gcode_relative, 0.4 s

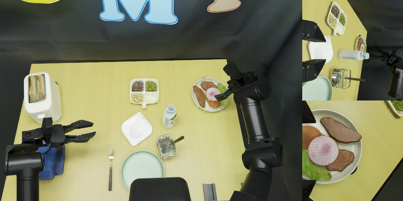R 628 -382 94, 28 29 -91, 71 -70 -1, 108. L 391 258 217, 31 -85 -42, -94 -35 0, 37. Camera 47 22 1205, 43 -3 -90, -4 -100 1

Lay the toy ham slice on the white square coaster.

T2 G91 G1 X1.7 Y14.3 Z0.1 A0.0 B-0.1 C1.0 S38.0
